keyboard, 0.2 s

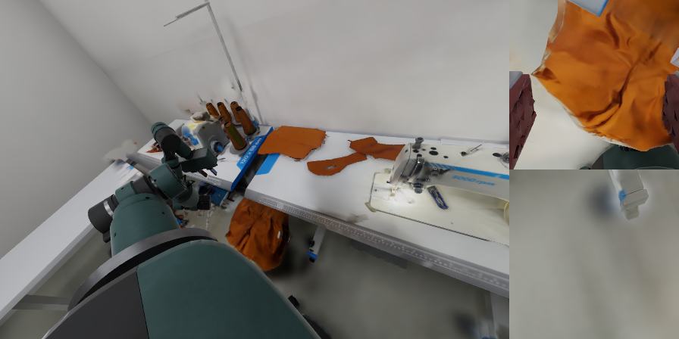R 490 828 -157, 36 88 32, 63 3 -78, 86. L -360 469 476, 2 98 18, 100 -1 -5, 40. Base. Head 52 56. Camera 644, -23 71 67, 95 31 0

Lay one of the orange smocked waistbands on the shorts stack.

L> x1 B 8 1 -1.2
